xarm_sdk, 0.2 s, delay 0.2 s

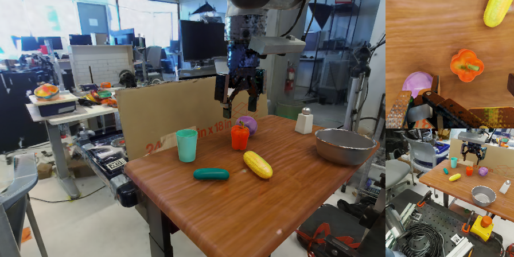R 634 28 92, 0 -1 -100, -1 100 -1, 86. Camera 275 431 253, 76 -55 -35, -59 -81 -1
arm.set_servo_cartesian([634.3, 28.2, 91.7, -179.5, 0.0, -179.3])
arm.set_gripper_position(831)

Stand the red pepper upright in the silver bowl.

arm.set_servo_cartesian([637.5, 25.4, 48.0, -179.8, -0.4, -179.3])
arm.set_gripper_position(744)
